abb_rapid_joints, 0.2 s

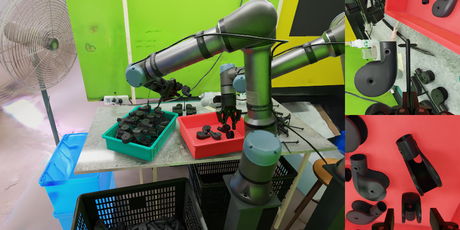R joints -35 -116 -99 -71 112 40, 334 188 63, -43 0 -90, 19 -98 -9, 48. L joints -30 -104 -104 -98 44 225, 491 439 196, 41 -70 -58, -29 50 -82, 5. Camera -499 608 644, 86 -13 -50, -14 -99 1
T_ROB_R: MoveAbsJ [-35.2,-115.8,-99.1,-71.3,112.4,39.9], vmax, fine, tool0;
T_ROB_R: g_MoveTo 48.1;
T_ROB_L: MoveAbsJ [-29.6,-103.5,-103.7,-97.5,43.6,224.8], vmax, fine, tool0;
T_ROB_L: g_MoveTo 4.8;

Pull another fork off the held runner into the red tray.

T_ROB_R: MoveAbsJ [-36.7,-113.5,-94.5,-77.9,112.4,37.8], vmax, fine, tool0;
T_ROB_R: g_MoveTo 47.9;
T_ROB_L: g_MoveTo 0.0;
